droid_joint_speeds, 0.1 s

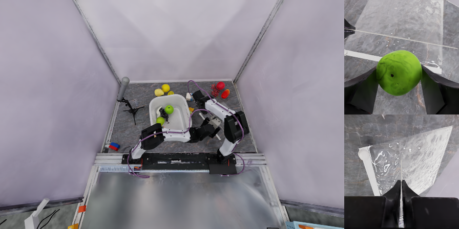R joints 25 100 73 -48 28 -11, 343 -237 104, 42 -32 -85, 42 -76 50, 2. L joints -77 122 85 10 -27 -11, 203 -245 121, 62 -68 -40, -74 -67 -2, 63. Camera -165 11 957, 49 3 -87, 1 -100 -3

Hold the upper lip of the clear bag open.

[0.00, 0.00, 0.00, 0.00, 0.00, 0.00, 1.00, 0.01, 0.36, 0.29, 0.02, -0.26, -0.15, 0.74]
